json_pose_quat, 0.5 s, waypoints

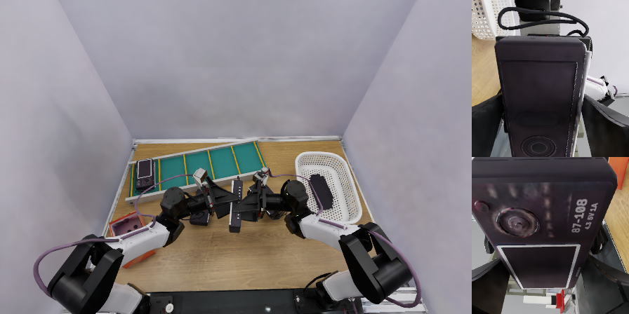R 233 -22 234, 9 100 3, 11 2 -99, 76. L 265 -17 238, 32 -95 1, -9 -1 100, 86. Camera -66 -8 887, 62 -3 -78, -5 -100 -1
{"right": {"position": [0.233, -0.022, 0.234], "rotation": [0.715, -0.696, -0.006, -0.073], "gripper": 0.076}, "left": {"position": [0.265, -0.017, 0.238], "rotation": [0.697, 0.697, 0.083, 0.144], "gripper": 0.086}}

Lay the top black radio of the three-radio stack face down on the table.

{"right": {"position": [0.233, -0.022, 0.233], "gripper": 0.060}, "left": {"position": [0.269, -0.017, 0.238], "rotation": [0.695, 0.696, 0.092, 0.153]}}
